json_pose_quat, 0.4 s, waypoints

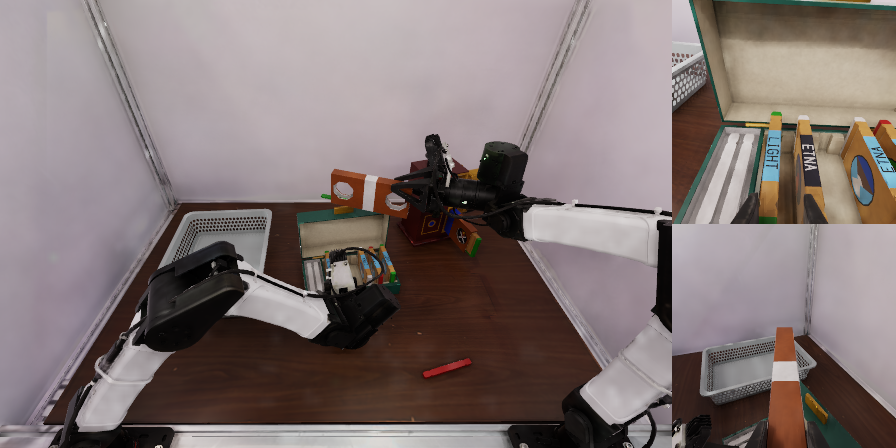R 376 -120 308, 33 94 -5, 95 -33 2, 21. L 328 6 79, 96 17 -23, 19 -98 5, 27. Camera -176 10 659, 77 0 -63, 0 -100 0
{"right": {"position": [0.376, -0.120, 0.308], "rotation": [0.397, -0.586, -0.424, -0.566], "gripper": 0.021}, "left": {"position": [0.328, 0.006, 0.079], "rotation": [0.039, -0.780, -0.088, -0.618], "gripper": 0.027}}

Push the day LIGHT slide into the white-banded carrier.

{"right": {"gripper": 0.000}, "left": {"position": [0.331, 0.015, 0.055], "rotation": [0.057, -0.793, -0.067, -0.603]}}
